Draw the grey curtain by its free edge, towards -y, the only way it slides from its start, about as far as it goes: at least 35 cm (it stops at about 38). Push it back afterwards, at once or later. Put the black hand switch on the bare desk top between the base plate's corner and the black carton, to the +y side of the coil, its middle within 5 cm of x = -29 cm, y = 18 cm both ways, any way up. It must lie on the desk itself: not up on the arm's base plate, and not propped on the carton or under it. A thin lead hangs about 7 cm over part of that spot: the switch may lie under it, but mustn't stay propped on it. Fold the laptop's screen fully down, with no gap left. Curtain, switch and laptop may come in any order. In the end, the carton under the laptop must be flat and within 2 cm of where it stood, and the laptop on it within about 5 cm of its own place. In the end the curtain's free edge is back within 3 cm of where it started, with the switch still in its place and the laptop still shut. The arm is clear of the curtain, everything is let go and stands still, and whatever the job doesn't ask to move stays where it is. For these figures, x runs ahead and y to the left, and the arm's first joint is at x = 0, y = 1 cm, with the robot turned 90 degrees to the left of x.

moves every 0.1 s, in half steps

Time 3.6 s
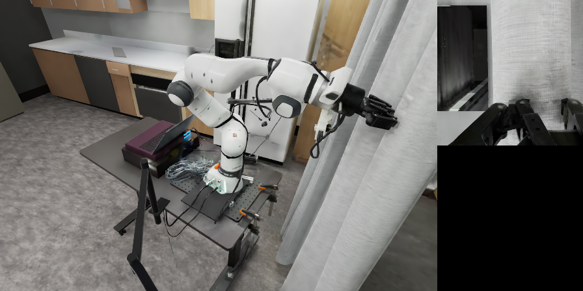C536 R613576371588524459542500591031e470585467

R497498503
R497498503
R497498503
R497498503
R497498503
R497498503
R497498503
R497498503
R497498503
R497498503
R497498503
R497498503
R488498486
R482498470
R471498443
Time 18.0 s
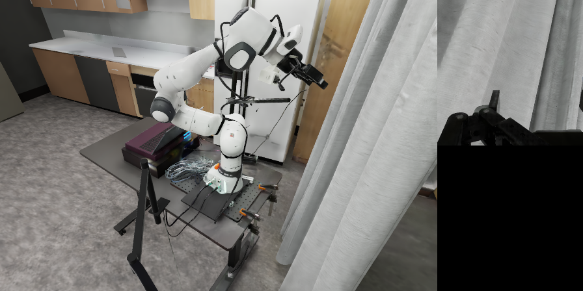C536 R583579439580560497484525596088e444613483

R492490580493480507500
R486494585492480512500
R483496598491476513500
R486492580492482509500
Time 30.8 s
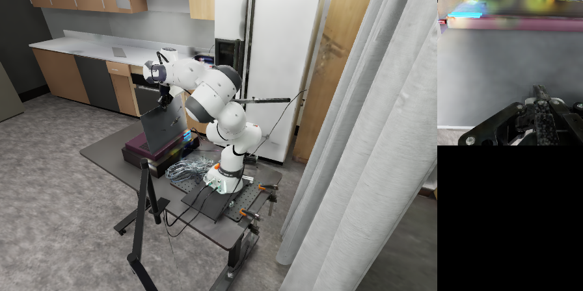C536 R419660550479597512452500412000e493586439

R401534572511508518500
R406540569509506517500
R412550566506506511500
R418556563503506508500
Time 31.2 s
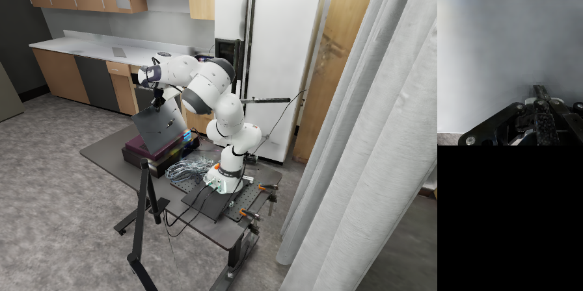C536 R407666557474595516452501412000e488582449

R420560560500506506500
R427568555499506501500
R434574554497506497500
R441576549497504494500
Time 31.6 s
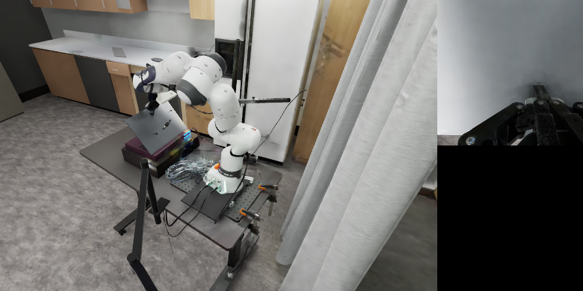C536 R396675564473595515451500413000e481581461

R449582546497504494500
R456588541498504493500
R466582537500504492500
R473586532501506493500
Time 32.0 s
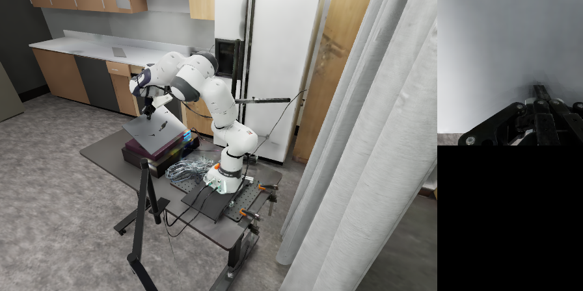C536 R389684568475596511452497413000e473583471

R476592532502506491500
R480594528504506490500
R484596526505502488500
R491590524505502488500
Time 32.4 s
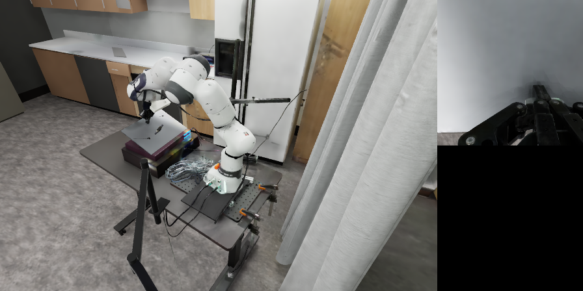C536 R385692569476597510450496414000e467586474

R497584521504500490500
R502576518504500490500
R506570517504500493500
R509566514504500493500
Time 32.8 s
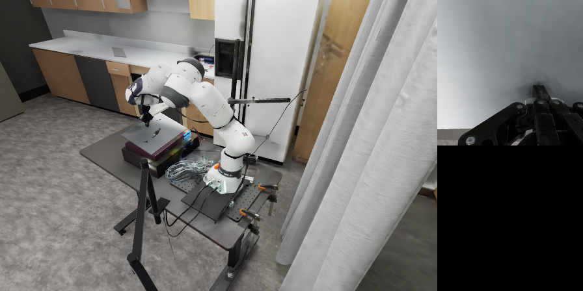C536 R383698570478597510450497413000e462591475

R512562514504502493500
R513562512502502491500
R516564512502502491500
R517566511502500491500
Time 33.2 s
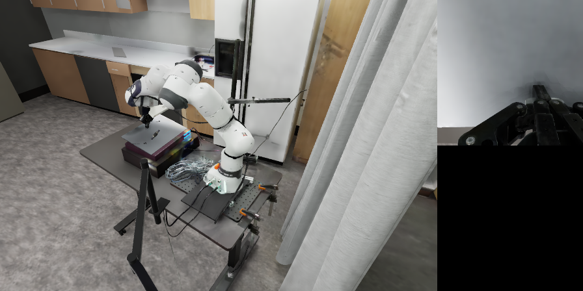C536 R383701571478597510450497414000e460592475

R519566509502500491500
R520568508502500491500
R522568509502502491500
R523568508502502491500
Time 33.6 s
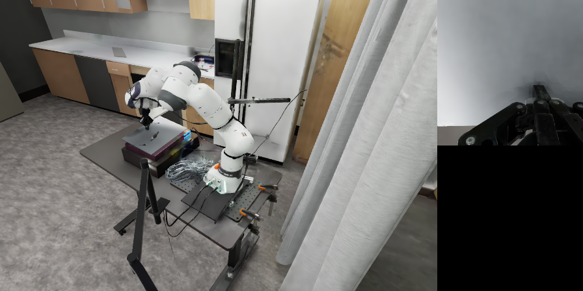C536 R382704570478597509450497414000e458594475

R524568509502500491500
R524564509502500491500
R526564510502500491500
R527564509502502491500
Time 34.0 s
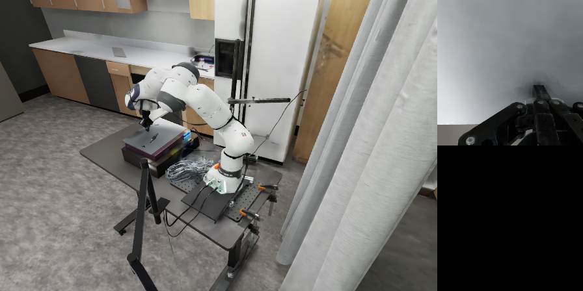C536 R382707570479597509450497413000e457595475

R527562509502502491500
R527558509502502491500
R527554509502500491500
R527554509502500491500
R527554509502500491500
R527554509502502491500
R527554509502502491500
R527554509502502491500
R527554509502502491500
R530522506492502503500
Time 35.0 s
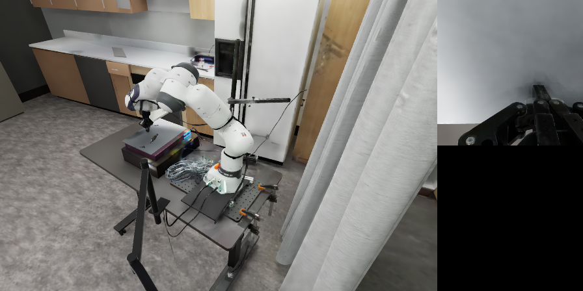C536 R382708570478597509450497413000e457595476

R533488503481502518500
R539458493470502527500
R545428481463502534500
R550410464458504537500
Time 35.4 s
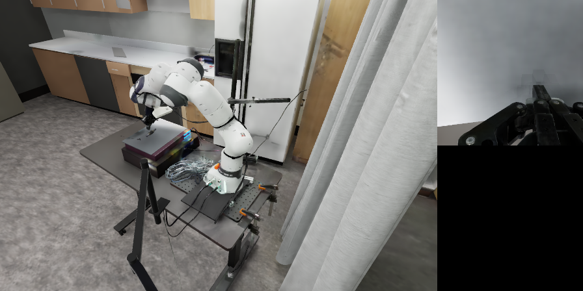C536 R385701570468595498450482416000e463590480

R552404447455504540500
R555410428450506536540
R559418416449508532540
R560432408448512518540
